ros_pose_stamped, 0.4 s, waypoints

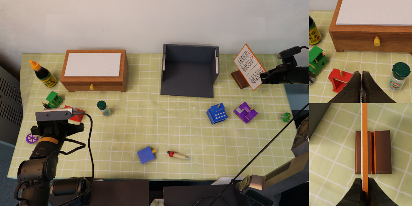R 425 -402 152, 49 28 -83, 40 -91 -8, 4. L 215 317 247, 83 11 -55, 10 -99 -6, 0. Camera -13 19 861, 40 2 -91, 2 -100 -1
right_pose: {position: {x: 0.4251, y: -0.4019, z: 0.1521}, orientation: {x: -0.938, y: -0.183, z: -0.279, w: 0.097}}
right_gripper: {position: 0.0040}
left_pose: {position: {x: 0.2152, y: 0.3172, z: 0.2473}, orientation: {x: -0.880, y: -0.028, z: -0.471, w: 0.050}}
left_gripper: {position: 0.0000}

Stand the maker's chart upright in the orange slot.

right_pose: {position: {x: 0.4308, y: -0.4104, z: 0.1421}, orientation: {x: -0.940, y: -0.187, z: -0.276, w: 0.072}}
right_gripper: {position: 0.0000}
left_pose: {position: {x: 0.2149, y: 0.3172, z: 0.2472}, orientation: {x: -0.880, y: -0.027, z: -0.472, w: 0.050}}
